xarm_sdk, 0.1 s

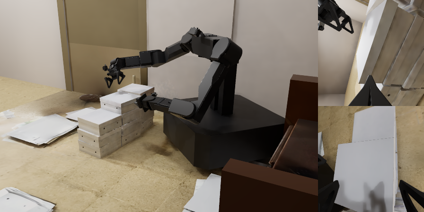R 487 -420 374, 26 61 -75, 54 -74 -41, 100. L 398 -197 308, 43 -88 -20, -39 2 -92, 0. Camera 905 1623 972, -32 -88 -34, -94 34 0
right.set_servo_cartesian([487.1, -420.3, 373.8, -151.5, -31.3, 20.4])
right.set_gripper_position(850)
left.set_servo_cartesian([397.9, -197.3, 308.2, -102.5, -19.3, -149.6])
left.set_gripper_position(0)

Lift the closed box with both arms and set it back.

finish()
